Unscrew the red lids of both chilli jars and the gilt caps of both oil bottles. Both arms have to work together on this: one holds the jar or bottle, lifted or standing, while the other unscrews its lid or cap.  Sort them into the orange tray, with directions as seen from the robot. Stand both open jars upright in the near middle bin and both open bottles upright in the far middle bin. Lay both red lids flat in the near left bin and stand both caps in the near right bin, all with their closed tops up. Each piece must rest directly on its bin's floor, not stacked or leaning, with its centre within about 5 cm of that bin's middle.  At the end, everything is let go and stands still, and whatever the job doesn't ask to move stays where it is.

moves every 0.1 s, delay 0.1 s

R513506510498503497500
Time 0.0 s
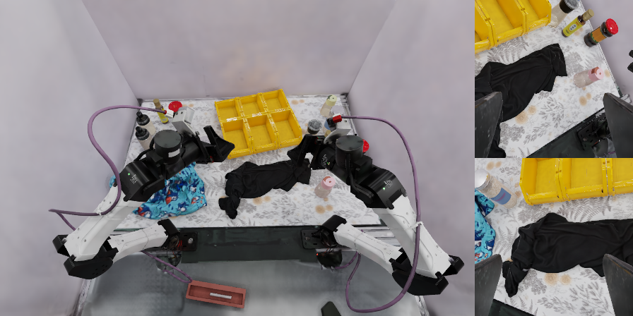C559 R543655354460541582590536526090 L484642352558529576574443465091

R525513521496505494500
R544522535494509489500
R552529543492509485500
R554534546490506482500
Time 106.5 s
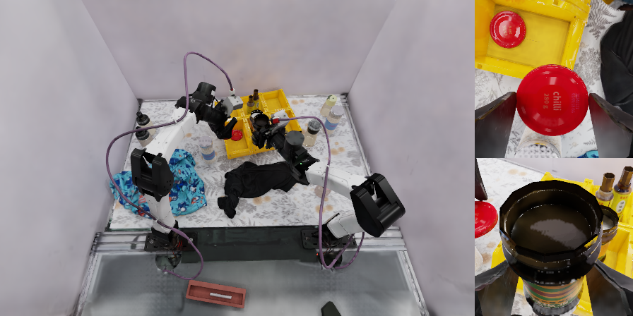C559 R517684401451509587587502549058 L485689400560575530545499411065

R518516534501504501490 L500496504502502498490
R510503526504501503490 L500497503
R501490516507498504490
R496482511508497504490
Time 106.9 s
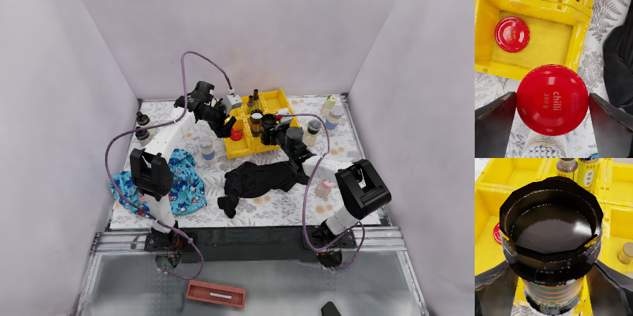C559 R524694409458515589590502543058 L485688401562573530544501410065

R495480508507497504490
R496483507506498503490
R497486506505498503490
R498488506504499502490
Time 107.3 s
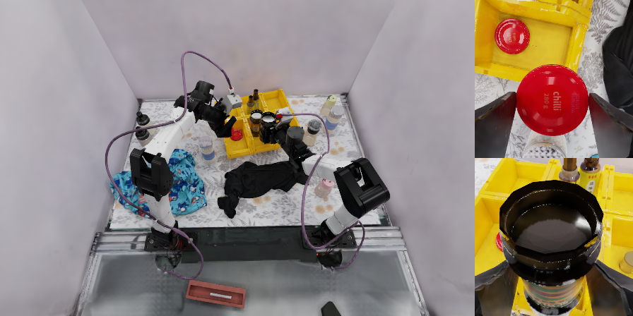C559 R523692409456511589590502544058 L485688401562573530543500410065

R499490505503499502490
R499493504
R500497502
hold
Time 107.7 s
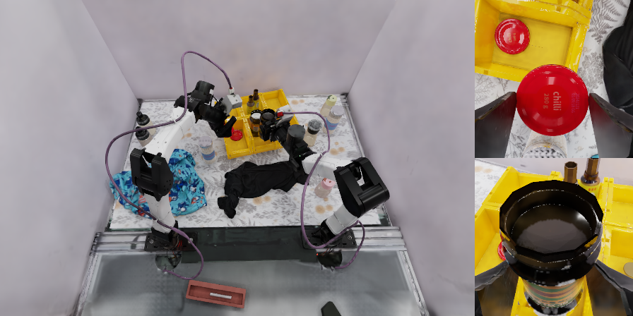C559 R522688411455506589589502545057 L485688401562573530543500410065

R500503500
R500503499
R501502499
R501502499
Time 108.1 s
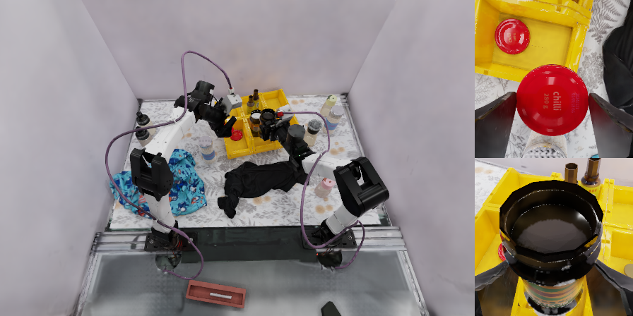C559 R522689411455507589589502545057 L485688401562573530543500410065

R501502499
R501502499
R501502499
R501502499
R501502499
R500510505499500498490 L509504511499505505490
R500518510498500497490 L518506522499510509490
R500534514498500497490 L526525531498516515490
R499545516498500497490 L527548525496520519490
R499545516 L518561506493520520490
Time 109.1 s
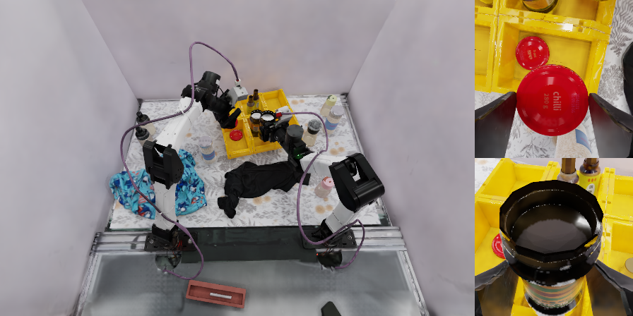C559 R523698414456512589590502544057 L492690415560576526534506406065

R498541515503499499490 L506562494493518519490
R498526510505499500490 L496545486494513515490
R499522504503499499490 L494526490498510511490
R499517499 L497512494501507507490
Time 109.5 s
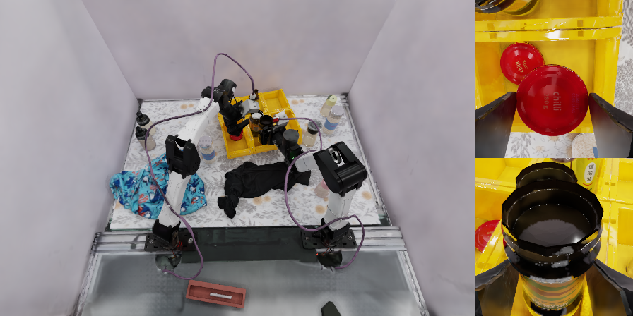C559 R522710418456512589590502544058 L494707414551585513520503402065

R499504498 L500508494500505505490
R499499497503499500490 L501506494500503504490
R499500497 L501506493499502503490
R500501497502499500514 L501505493499502503490
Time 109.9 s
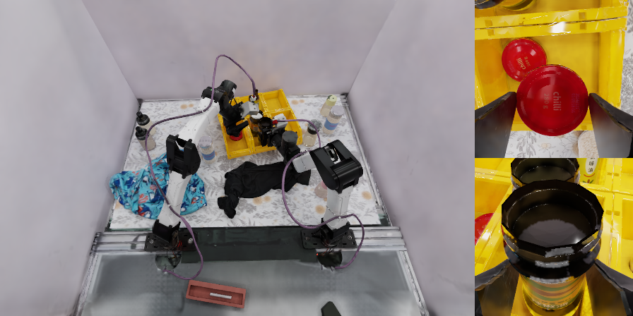C559 R522710419456510589590501544057 L493708415549586513518505402065

R500503496 L501505493499502503490
R500505495498499499505 L501505494498502502490
R501511494495500498494 L500505494
R502523493490500495500 L499504495
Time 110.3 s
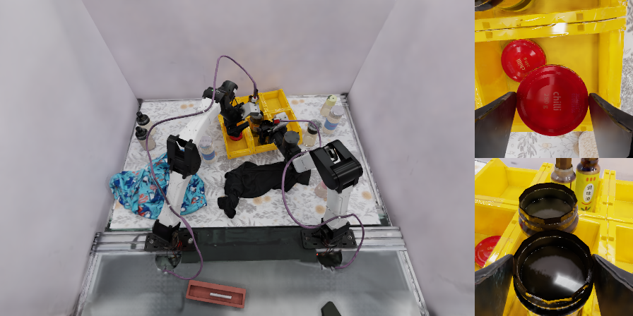C559 R521702420455498589589500545063 L494708413548587512516505401065

R503529493487500494504 L499504497
R503531492486500494519 L498503499
R503530492486500494519
R507529483485500494515
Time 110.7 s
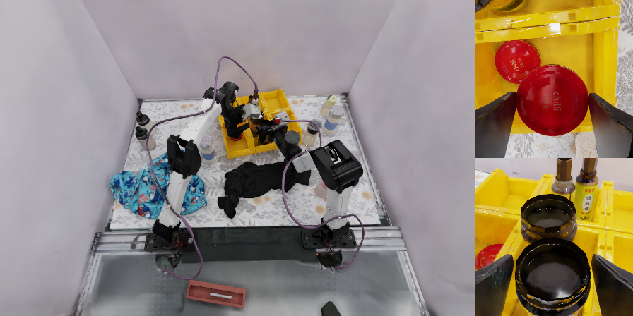C559 R521701420455496589589500545081 L494709413548587511515504401065

R512529473485500493505
R520525457484500493507
R526527445483500493505
R528515443482500492505
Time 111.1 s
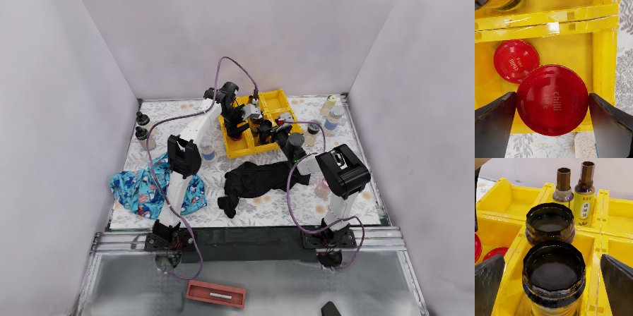C559 R525693412455492589589500546089 L494709412548587510515503401065

R527504446481500492500
R526496451479499491500 L500498501
R525499453476498489500 L500498501
R523512456469492484500 L500497501
